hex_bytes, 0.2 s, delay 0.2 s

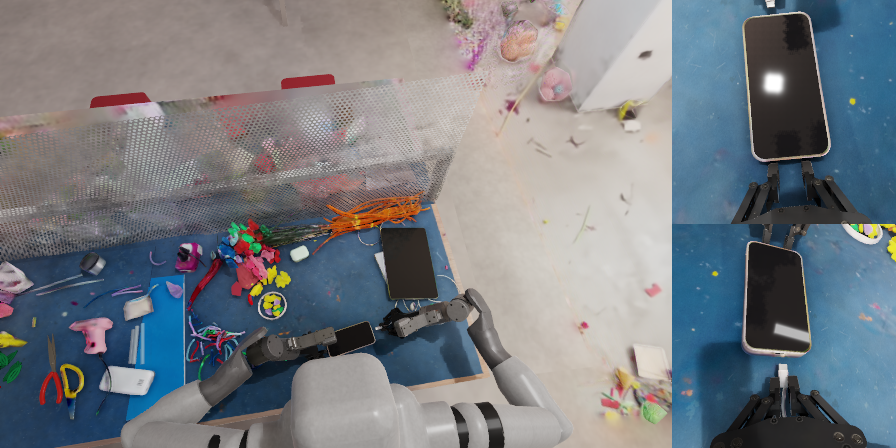R 119 1228 249, -79 61 -7, -32 -31 90, 8. L -68 1234 190, 53 83 15, 28 0 -96, 23. Camera 1249, -2 90 44, 100 2 0

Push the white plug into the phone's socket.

81880281B800800800FFF800800800800800800B13
